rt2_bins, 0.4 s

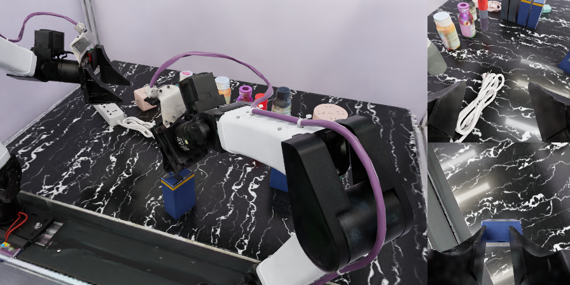R 182 -20 146, 25 73 -64, 94 -34 -1, 30. L 347 217 177, 38 -92 -10, -92 -39 3, 86. Camera -305 -324 651, 72 31 -63, 40 -92 0

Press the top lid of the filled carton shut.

0 124 119 112 85 145 124 170 128 128 128 128 128 128 0
